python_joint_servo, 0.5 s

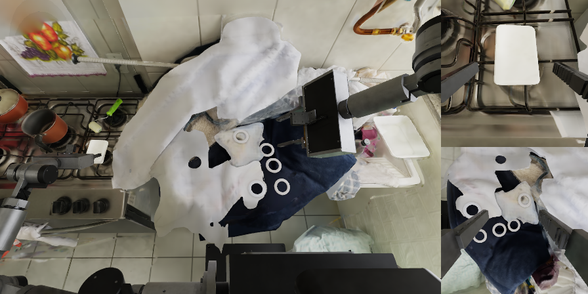R joints 34 86 11 -67 112 85 -22, 375 -1 427, 27 43 -87, 96 0 29, 64. L joints 36 11 -35 -83 -81 54 -3, 466 718 100, 57 2 -82, 0 -100 -3, 92. Camera 83 159 893, 47 0 -88, 0 -100 0
right.servo_j([0.602, 1.502, 0.198, -1.172, 1.946, 1.478, -0.377])
right.gripper.move(0.064)
left.servo_j([0.626, 0.193, -0.617, -1.457, -1.408, 0.946, -0.044])
left.gripper.move(0.092)

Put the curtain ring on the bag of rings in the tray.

right.servo_j([0.535, 1.706, 0.060, -0.899, 1.957, 1.443, -0.149])
right.gripper.move(0.062)
